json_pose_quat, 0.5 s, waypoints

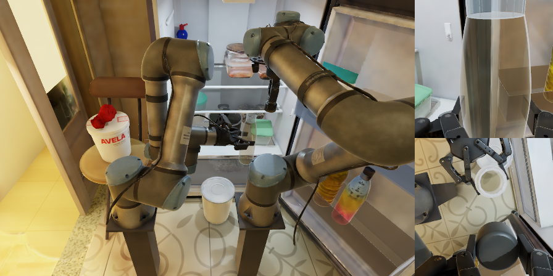R 261 -285 416, -3 2 -100, 97 -22 -3, 46. L 272 -228 241, 25 -93 -25, -97 -26 0, 64. Camera -567 -10 878, 80 -3 -60, -3 -100 2
{"right": {"position": [0.261, -0.285, 0.416], "rotation": [0.015, -0.782, -0.623, 0.005], "gripper": 0.046}, "left": {"position": [0.272, -0.228, 0.241], "rotation": [0.372, 0.627, -0.483, 0.485], "gripper": 0.064}}

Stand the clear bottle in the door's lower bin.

{"right": {"position": [0.267, -0.245, 0.403], "rotation": [0.005, -0.783, -0.622, 0.001], "gripper": 0.006}, "left": {"rotation": [0.372, 0.627, -0.484, 0.484], "gripper": 0.024}}
